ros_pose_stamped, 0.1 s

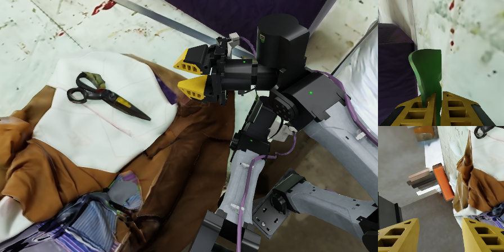R 351 -175 358, 79 58 -21, -35 14 -93, 39. L 222 -388 71, 23 -76 -61, -18 58 -79, 2. Camera 152 3 759, 26 -26 -93, -71 -71 0
right_pose: {position: {x: 0.3515, y: -0.1752, z: 0.3578}, orientation: {x: -0.630, y: 0.459, z: -0.189, w: 0.598}}
right_gripper: {position: 0.0393}
left_pose: {position: {x: 0.2224, y: -0.3880, z: 0.0711}, orientation: {x: -0.135, y: 0.886, z: -0.438, w: 0.064}}
left_gripper: {position: 0.0020}

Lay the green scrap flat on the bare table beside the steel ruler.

right_pose: {position: {x: 0.3513, y: -0.1752, z: 0.3580}, orientation: {x: -0.630, y: 0.458, z: -0.190, w: 0.598}}
right_gripper: {position: 0.0400}
left_pose: {position: {x: 0.2248, y: -0.3849, z: 0.0520}, orientation: {x: -0.141, y: 0.891, z: -0.425, w: 0.073}}
left_gripper: {position: 0.0005}
